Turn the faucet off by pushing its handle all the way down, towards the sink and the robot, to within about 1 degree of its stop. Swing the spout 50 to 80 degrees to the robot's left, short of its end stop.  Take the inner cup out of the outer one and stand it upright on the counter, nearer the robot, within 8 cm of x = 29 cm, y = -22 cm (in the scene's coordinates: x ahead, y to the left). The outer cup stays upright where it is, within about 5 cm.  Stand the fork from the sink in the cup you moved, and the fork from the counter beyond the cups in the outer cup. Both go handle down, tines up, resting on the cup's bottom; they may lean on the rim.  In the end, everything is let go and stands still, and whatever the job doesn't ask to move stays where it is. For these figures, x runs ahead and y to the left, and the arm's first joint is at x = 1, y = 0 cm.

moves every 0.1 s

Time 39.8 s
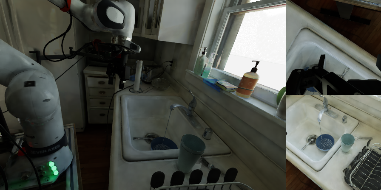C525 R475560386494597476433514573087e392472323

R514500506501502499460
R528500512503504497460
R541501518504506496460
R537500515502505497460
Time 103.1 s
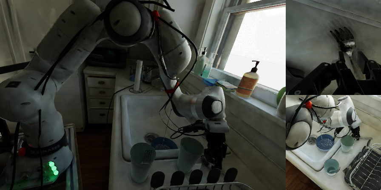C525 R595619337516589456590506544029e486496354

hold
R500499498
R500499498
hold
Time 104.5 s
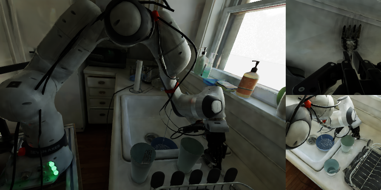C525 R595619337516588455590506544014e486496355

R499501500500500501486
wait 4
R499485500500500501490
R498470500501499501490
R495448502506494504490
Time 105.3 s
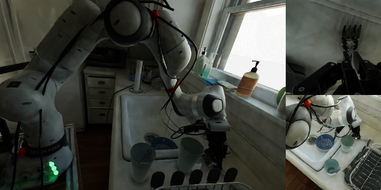C525 R595617336516588455589508545014e485495354

R489429503511490506490
R482415504516487509490
R481432502513490507490
R476433503514489508490
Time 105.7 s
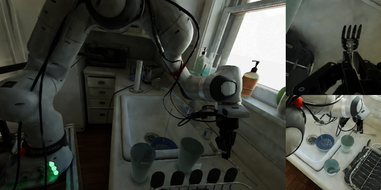C525 R595596335514593465583509556014e478486348

R471441506515488510490
R469441509518487512490
R468442508519487513490
R468443507520487514490
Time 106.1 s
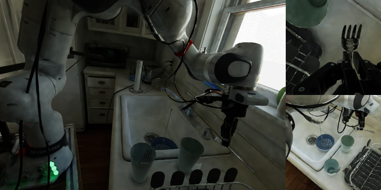C525 R587581336504598481574509567014e470480343

R469450507520488515490
R470457508520489516490
R470465508519491517490
R471471509519491518490
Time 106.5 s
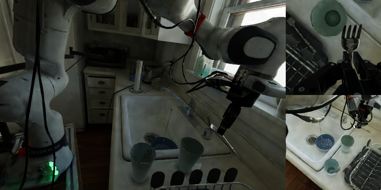C525 R577568337487599499564509576014e468477339

R472476509519492519490
R474479508519493519490
R476483508519494519490
R478485507519494520490
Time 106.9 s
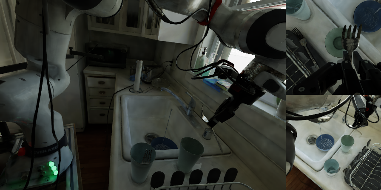C525 R566562338466593514556508583014e471480336

R488490507514496514490
R490491506513496512490
R491491507512497511490
R488489508512497512490
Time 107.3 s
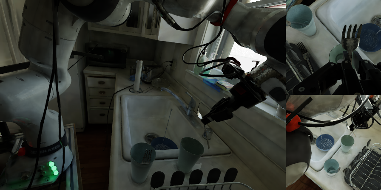C525 R560560339452585522550506586014e476484334

R494490506509499508490
R496491505508499507490
R497492505508500506490
R496492506508500506490
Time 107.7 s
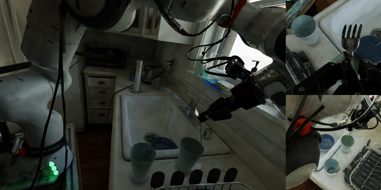C525 R556558339444579526548504588014e480487332

R496492505507500505490
R496492505507500505490
R496492505507500505490
R498493505506500505490
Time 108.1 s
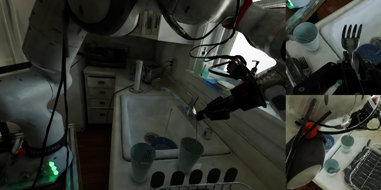C525 R553557340439574529546502589014e481489331

R501495505505500503490
R503496505503501501490
R504496505
R504496505
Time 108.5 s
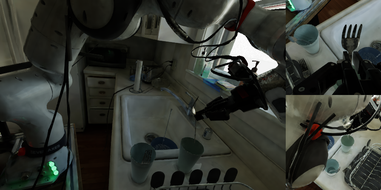C525 R553557340438572530545502589014e483491331

R504495505
R503496504
R502498502
hold
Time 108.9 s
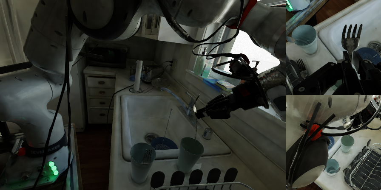C525 R554556341438572532545499589013e483491330

hold
hold
hold
hold
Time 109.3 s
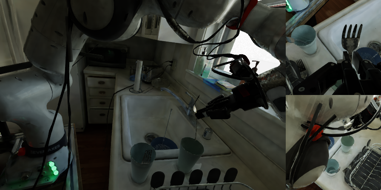C525 R554556341438572532546500589013e483491330

hold
hold
hold
R501515499
R501530499501500501490
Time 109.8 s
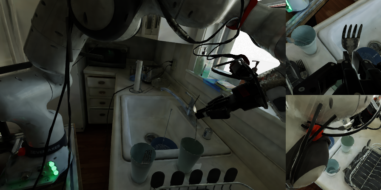C525 R554556341438572532546500589013e483492330

R502544498
R503554497
R503558496501499500490
R502557495
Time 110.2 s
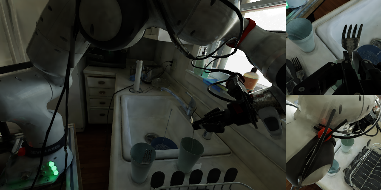C525 R555568341437570533548501588013e486495330

R501540495
R501536494501498498490
R501531494501498498490
R501530493501498498490
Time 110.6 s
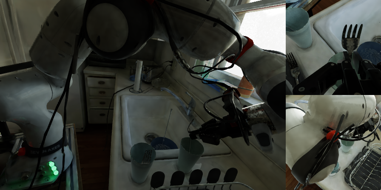C525 R556579341436568534548501588013e489498329

R500529493500498498490
R500527494500497497490
R500524494500497497490
R499520494500497497490
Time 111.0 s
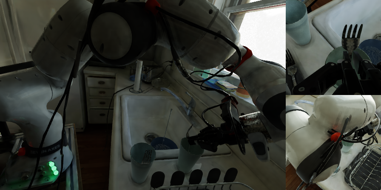C525 R556586340435568535548501587013e491501329

R499517494500497497490
R499516494500497497490
R499515494500497497490
R498514494500497497490
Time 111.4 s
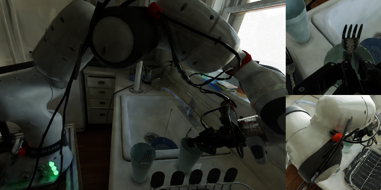C525 R556589341435567535548501587013e491502329

R498513494500497497490
R498511494500497497490
R498510494499497497490
R498508494499497497516
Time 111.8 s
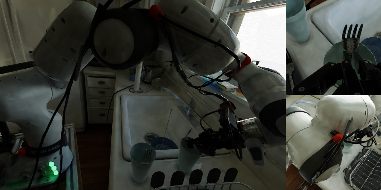C525 R556590341435567535548501588013e492503329

R498508494499497497516
R498507494499497497516
R498507494499497497508
R497506494499497497500
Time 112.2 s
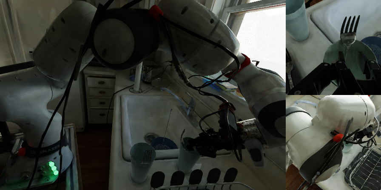C525 R557592340436568535548500588029e492503329

R497503494499498498500
R497500496
R497497498
R498496500
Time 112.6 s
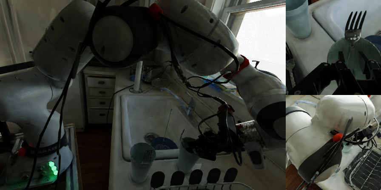C525 R556593339436569534547499588029e491502329

R499497501
hold
hold
R500502499
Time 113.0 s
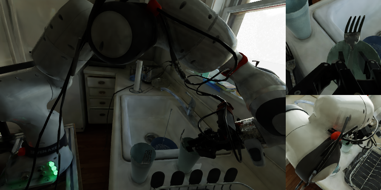C525 R556592339436570533546500589029e491501329

R501502499
R501502500
hold
hold
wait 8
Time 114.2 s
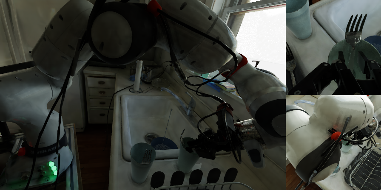C525 R555592339436569533546500589029e491501329

hold
R502499500
R502499500
R511481496498500495500
R519464492495500491500
R521446490493500487540
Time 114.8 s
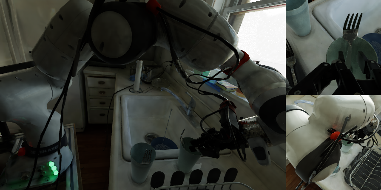C525 R559589338439573533546499589031e490500329

R518434489491500484540
R512427490490500484540
R507426492489501484540
R500448495491501489535
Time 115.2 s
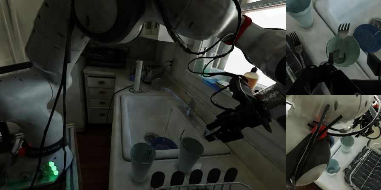C525 R566568336452584527545498589066e484492331

R495471496494501494526
R491492497496501498517
R491505496497502501507
R492508496497502501500
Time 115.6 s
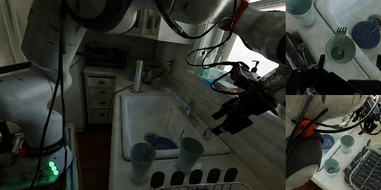C525 R566563335456586525545498589087e480488332

R492505496497501501500
R494501498
R495497500
R496495501
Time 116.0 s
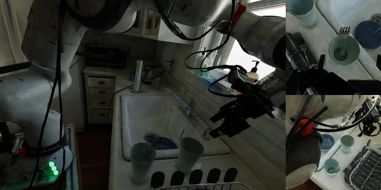C525 R565565335455586523546500589087e479487332

R498495500
R499497500
hold
R501502499
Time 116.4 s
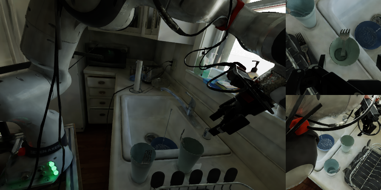C525 R564563335456587523546500589087e478486333

R501503500
R501502500
R502501500
R502501500
R502501500
R502501500
R502501500
R502501500
R502501500
R502501500
hold
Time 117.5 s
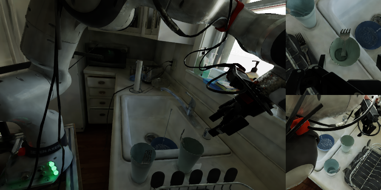C525 R564564335455587523546501589087e478486333

hold
R502499500
R502499500
hold
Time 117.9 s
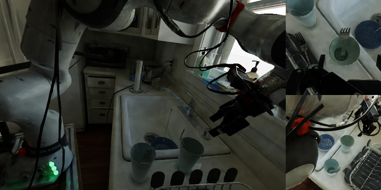C525 R564564335456587523546500589087e479486333

hold
hold
hold
hold
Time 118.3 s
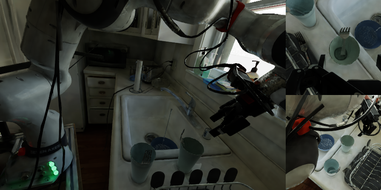C525 R564564335456587523546500589087e479486333

done
